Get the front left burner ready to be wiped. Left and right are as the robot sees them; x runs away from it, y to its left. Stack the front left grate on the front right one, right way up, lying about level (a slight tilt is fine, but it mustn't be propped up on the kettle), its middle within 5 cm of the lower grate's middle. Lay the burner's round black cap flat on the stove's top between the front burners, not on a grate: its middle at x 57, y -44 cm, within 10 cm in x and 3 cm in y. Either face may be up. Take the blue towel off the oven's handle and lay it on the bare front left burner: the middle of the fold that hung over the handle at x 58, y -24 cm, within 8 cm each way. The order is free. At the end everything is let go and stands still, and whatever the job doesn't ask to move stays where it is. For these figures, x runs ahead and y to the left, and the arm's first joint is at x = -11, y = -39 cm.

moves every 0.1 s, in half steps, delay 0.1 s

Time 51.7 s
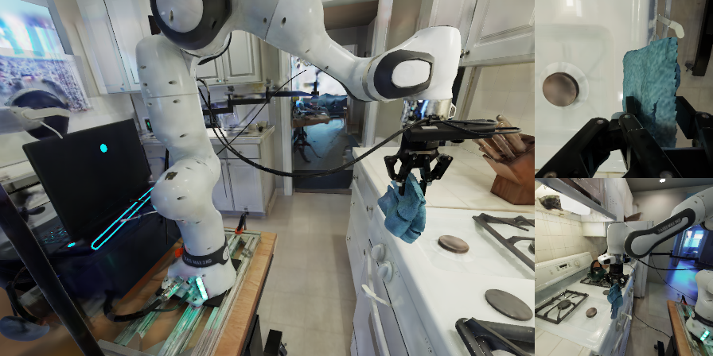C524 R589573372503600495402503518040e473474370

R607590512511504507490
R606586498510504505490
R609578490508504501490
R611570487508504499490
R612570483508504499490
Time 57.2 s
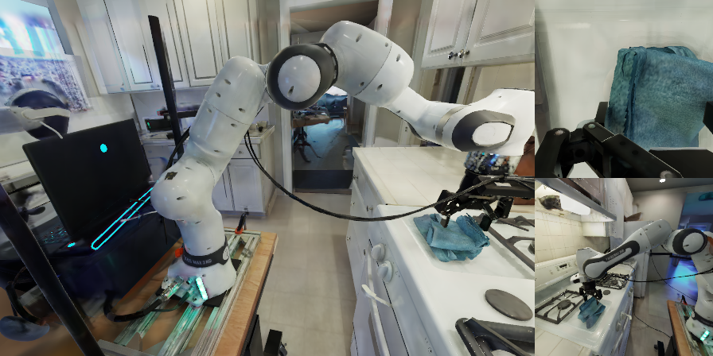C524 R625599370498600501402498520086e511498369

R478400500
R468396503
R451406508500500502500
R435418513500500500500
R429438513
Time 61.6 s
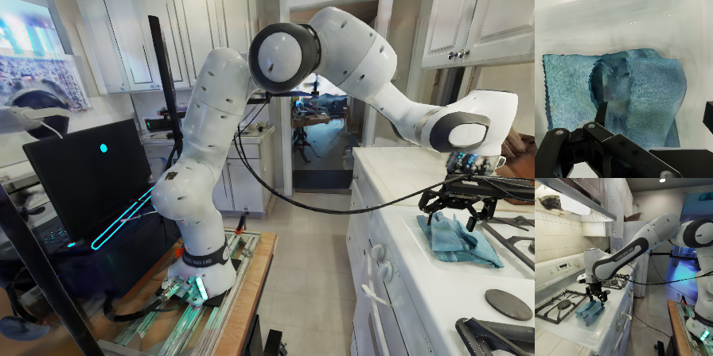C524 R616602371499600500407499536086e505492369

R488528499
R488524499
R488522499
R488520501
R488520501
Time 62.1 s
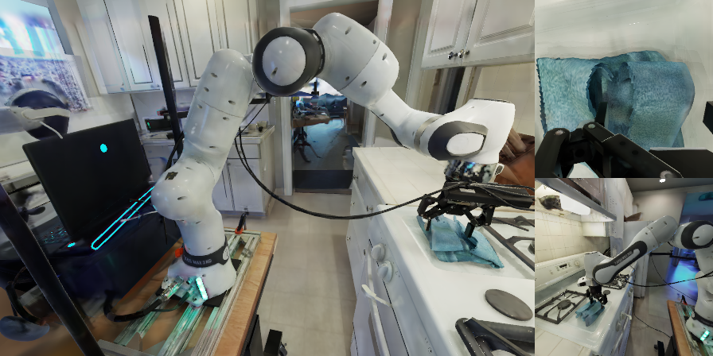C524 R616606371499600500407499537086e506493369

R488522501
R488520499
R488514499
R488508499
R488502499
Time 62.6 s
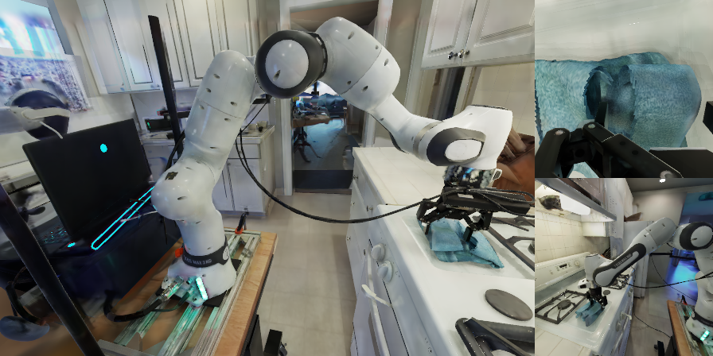C524 R616609371499600500407499537086e507494369

R488500499
R488500501
R488498501
R490494501
R492492499
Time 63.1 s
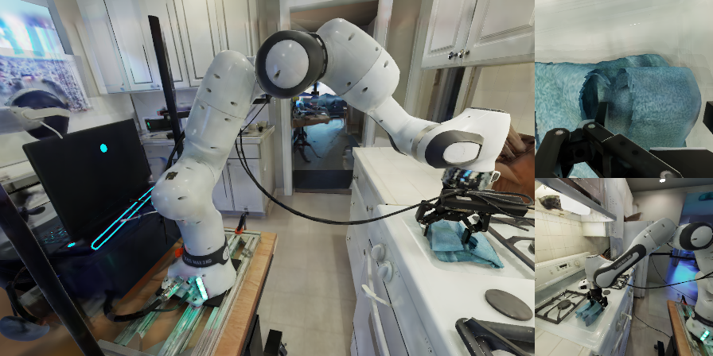C524 R615611371499600500407499537086e507494369

R494492500
R496494500
hold
hold
hold
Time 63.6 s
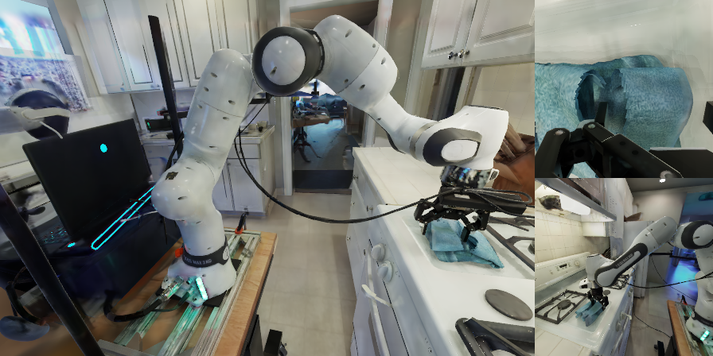C524 R614609371500600500407499537086e506493369

hold
hold
R504502500
R504502500
R504502500
hold
R504502500
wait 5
R504502500500500500460
R504502500500500500460
R504502500500500500460
R504502500500500500460
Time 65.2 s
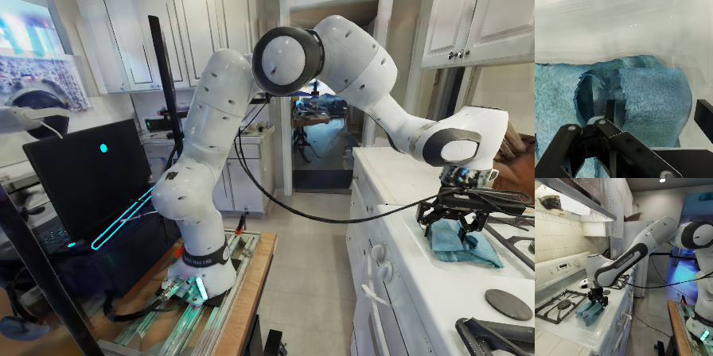C524 R614609371499600500407499537064e506493369

R504500500500500500463
R502500500500500500472
R502500500500500500482
R500500500500500500491
hold
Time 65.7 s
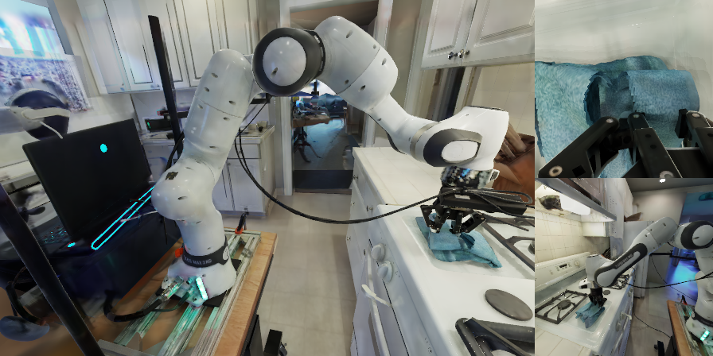C524 R614610371500600500407500537027e506493369

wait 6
R484496503
R469494506
R451490508
R435488513
R427486512
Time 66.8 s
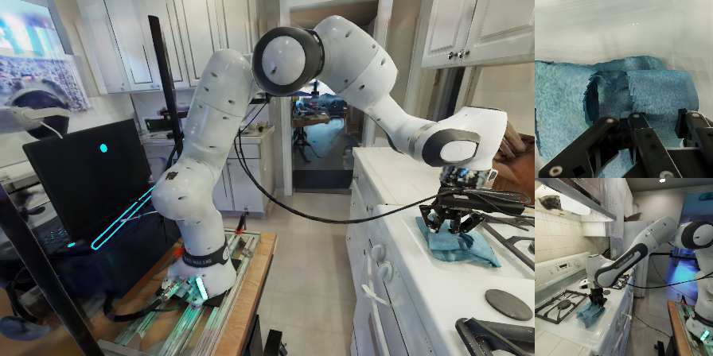C524 R613610371500600500407499537027e506493370

R427482512
R441482507
R456484505
R468486502
R476490502
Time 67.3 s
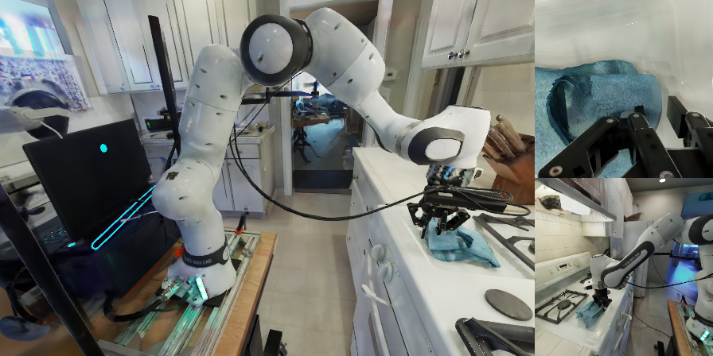C524 R606609373499600500407499537027e501488370

R478492502
R482492503
R488492501
R494494502
hold
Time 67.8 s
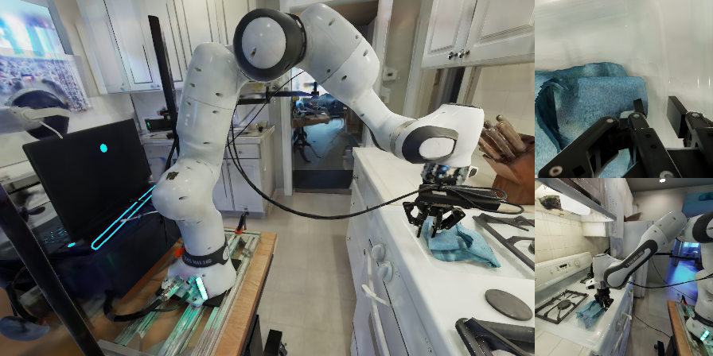C524 R603607373500600500407500537027e498486370

hold
R504504498
R504504498
R504504498
R504504498
R504504498
R504504498
R504504498
R504504500
R504502500
R504502500
R504500500
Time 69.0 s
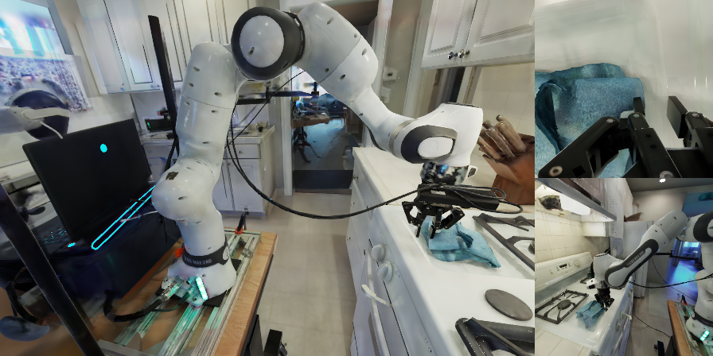C524 R603607373500600500407500537027e498486370

R504500500
R504500500
R504498500
R504498500
hold
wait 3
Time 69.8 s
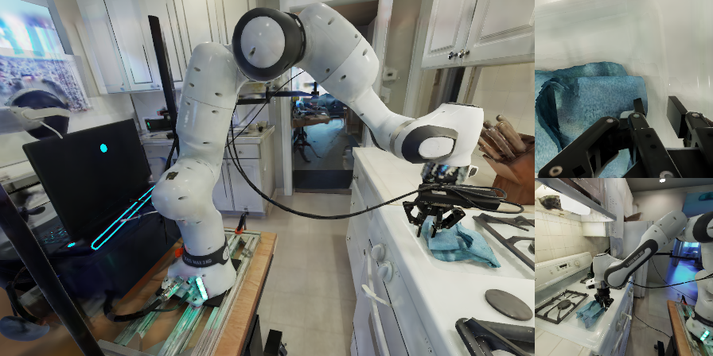C524 R604607373500600500407500537027e498486370

hold
R498480500
R496458500
R506432496500504500500
R511412493500510500500
R529420484502540496500
R546438477505568492500
R565464469507588490500
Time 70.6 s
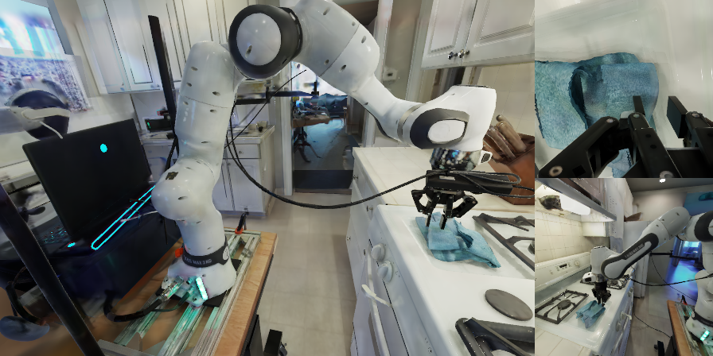C524 R610596372504600501414503551027e498486370

R577486464509598489500
R593500463509602489500
R605508466507602487500
R611510469507604485500
R615508471507604485500
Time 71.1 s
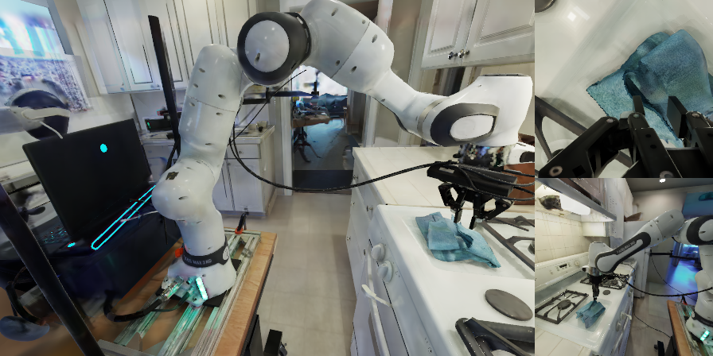C524 R625593364513599502462503592027e503490369

R608510472505604484500
R602514474505602484500
R588542481503572488500
R573568486501542492500
R553572490498520496500
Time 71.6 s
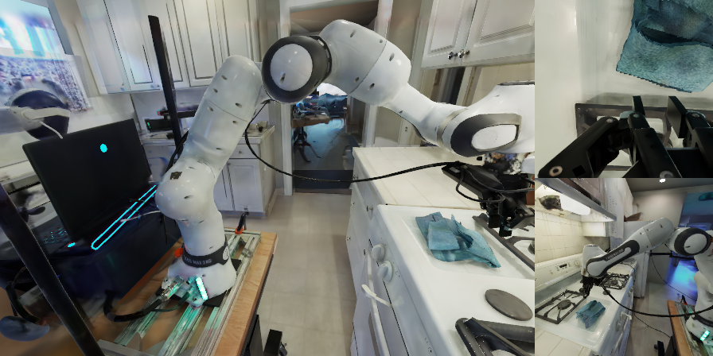C524 R640598360521598498515499599027e512500371

R539566491496510498500
R527540494496506498500
R518514495
R512498497
R508490497
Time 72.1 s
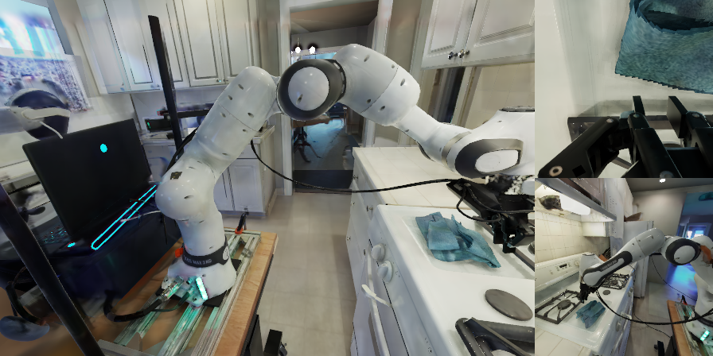C524 R645608359521598497519499598027e518507372

R506492498
R502496498
hold
hold
hold
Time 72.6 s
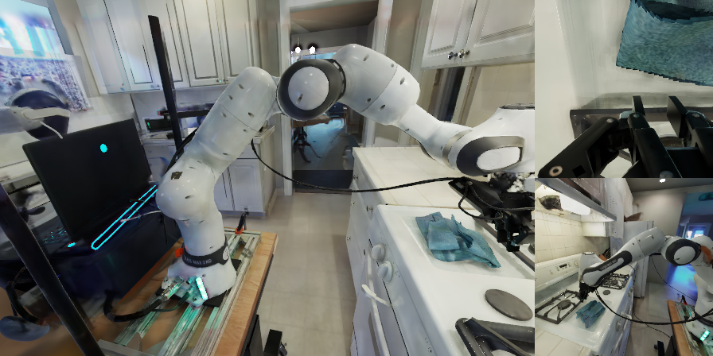C524 R646606359522597495520500598027e518507372

hold
hold
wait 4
R502514500
R504528500
R506540498
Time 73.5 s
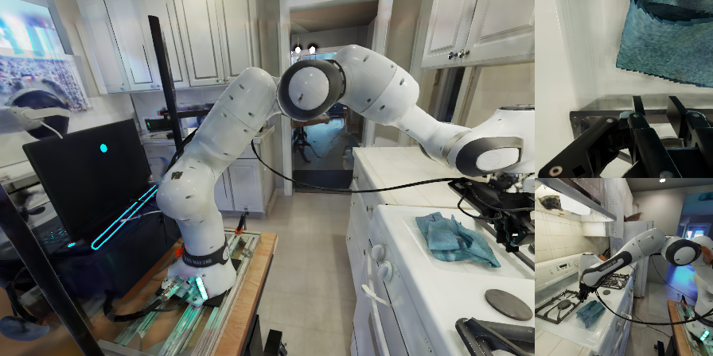C524 R645607359522598495520500598027e518508373

R510546499
R510542499
R508534501
R500520506
R493508511
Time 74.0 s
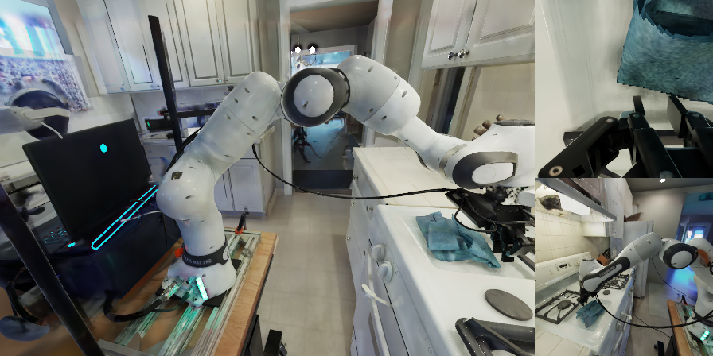C524 R646615358521598495520501598027e520511373

R481502517
R470500520
R460498521
R454496521
R450494520
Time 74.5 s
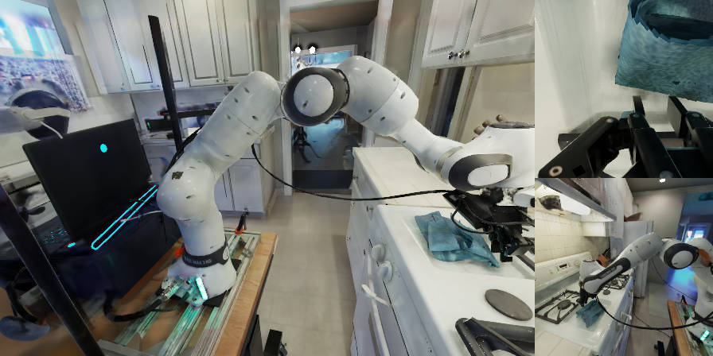C524 R645615360523597495520501598027e519510373

R457494517
R457494513
R459492513
R457492511
R459490511
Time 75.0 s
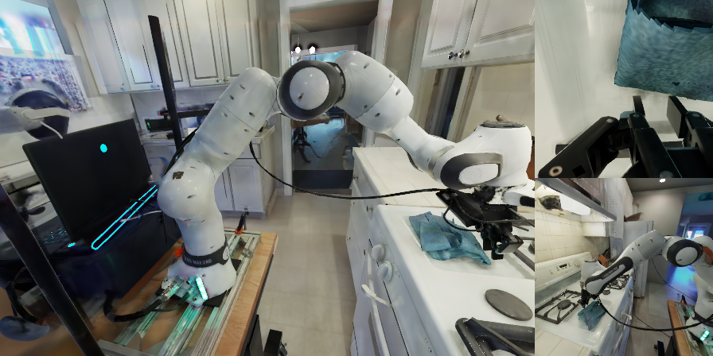C524 R642615362523597495520500598027e517507374

R461492511
R463496509
R465498509
R467500507
R469502508
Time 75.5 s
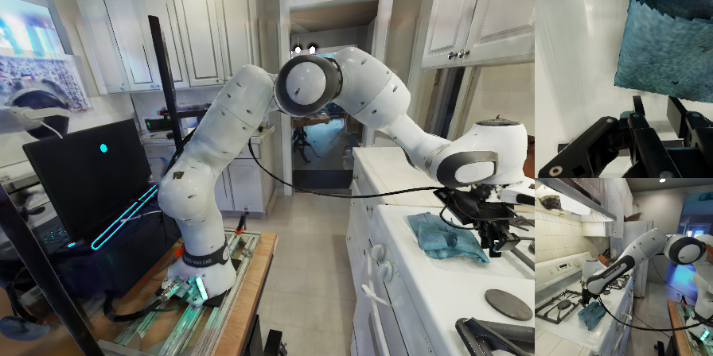C524 R640613362524597495520500598027e516505375

R473504506
R480508504
R482512505
R486514503
R486516503
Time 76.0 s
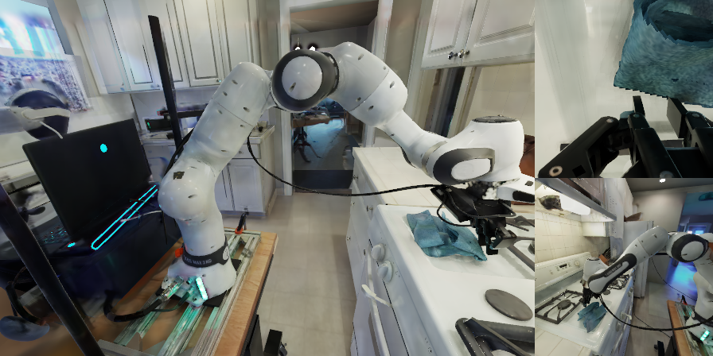C524 R639612363524597496520499598027e514503375

R486516503
R498502500
R508490497
R516472495
R525454494
R525426494
R523402492
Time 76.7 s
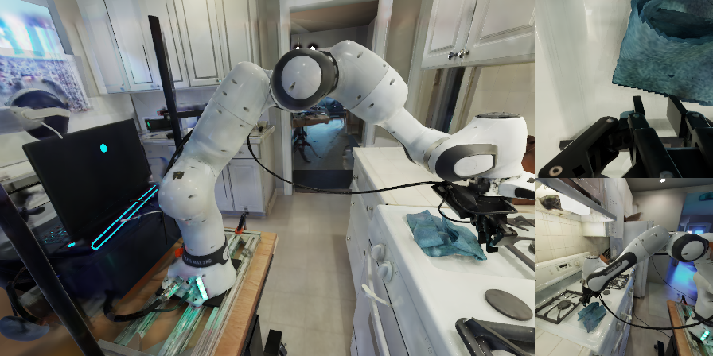C524 R639608363522597496520499598027e513501375

R511386491498500502508
R499378492498500502508
R478378494496500502539
R462382497496500502533
R456402499494500502540
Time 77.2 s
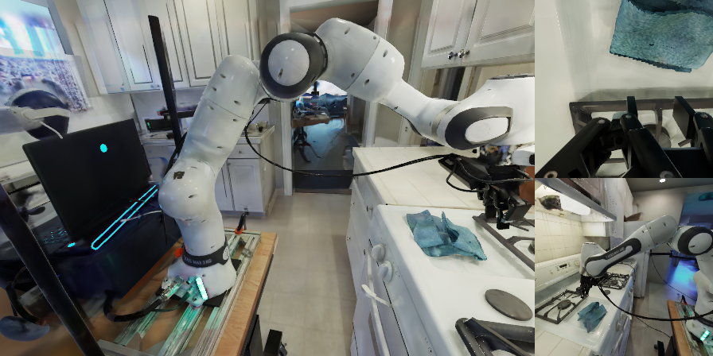C524 R638588364522597498520498598047e508495374

R454420498494500502539
R466450493494500502530
R481474490496500502521
R491490485496500502513
R499496484
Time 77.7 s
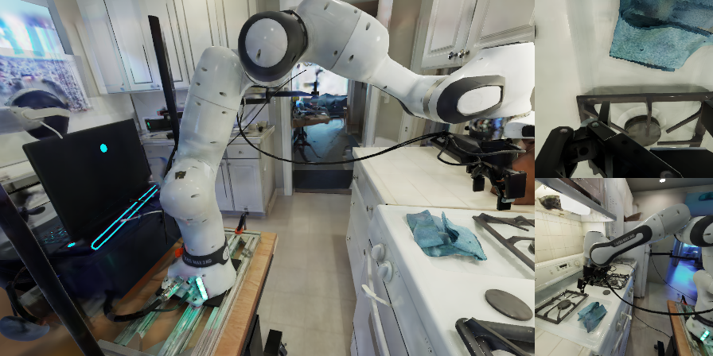C524 R632578366522597498520498598086e501488374

R503494484
R507492487
R507490489
R509490491
R508492495
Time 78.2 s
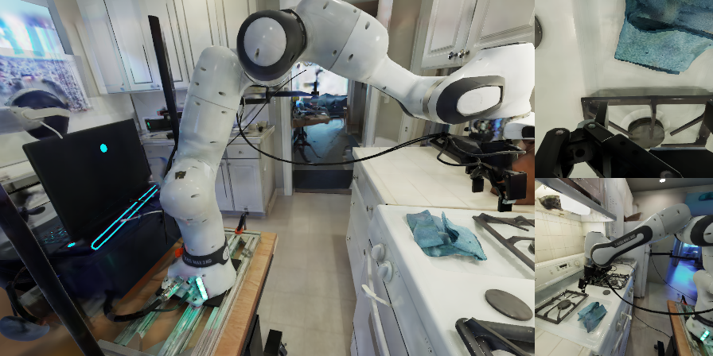C524 R631578364522597496520500598086e500488374

R506494496
R506498498
R504502498
R504504498
R504504498
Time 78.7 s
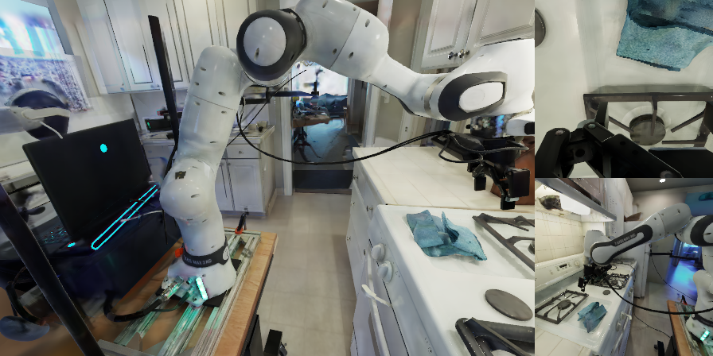C524 R632577364522597496520500598086e500488374

R504504500
R506504502
R506504502
R504504502
R502504502
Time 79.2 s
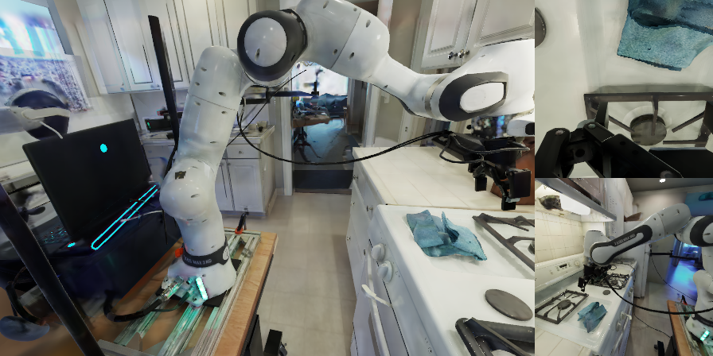C524 R632578364522598496520500598086e501488374

hold
hold
hold
hold
hold
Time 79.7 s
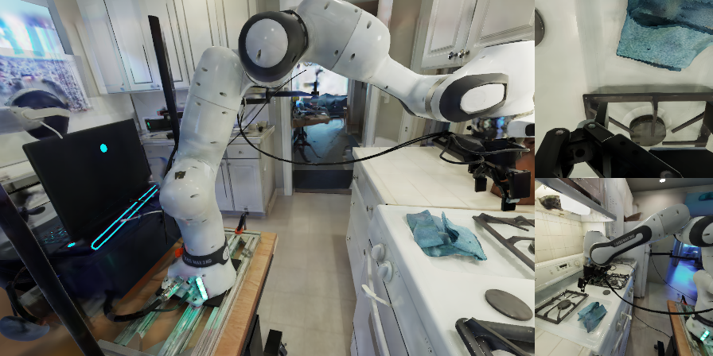C524 R632578364522598496520500598086e501488374

hold
hold
hold
hold
hold
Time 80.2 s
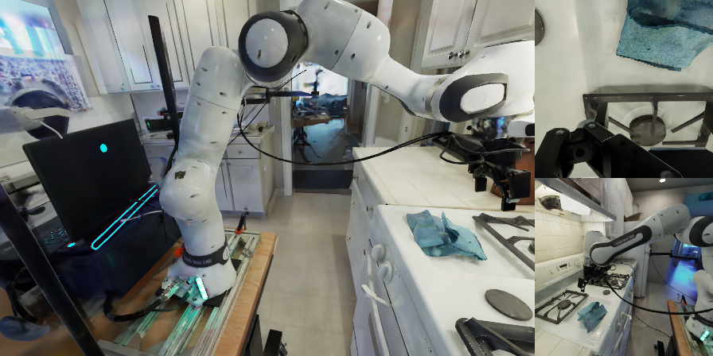C524 R632578364522598496520500598086e501488374

hold
hold
hold
hold
hold
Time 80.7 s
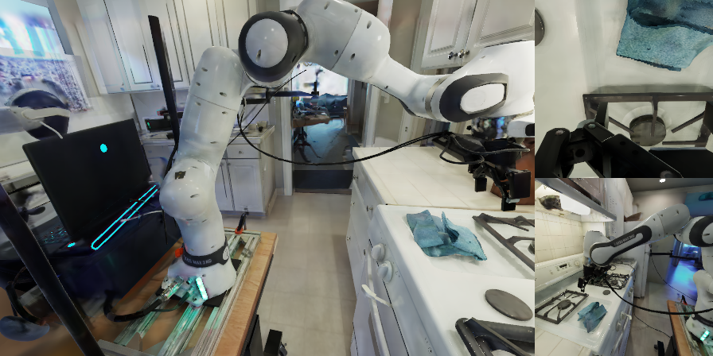C524 R632578364522598496520500598086e501488374

done
